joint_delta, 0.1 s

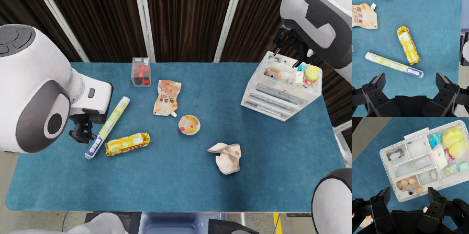R joints 2 14 -8 -98 2 111 -15, 627 -305 316, -1 0 -100, -60 -80 0, 64. L joints 0 -41 0 -153 1 112 44, 330 255 325, 1 1 -100, -100 -1 -1, 85. Camera 162 7 861, 36 4 -93, 12 -99 0

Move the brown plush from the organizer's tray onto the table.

R499503501488501517489501
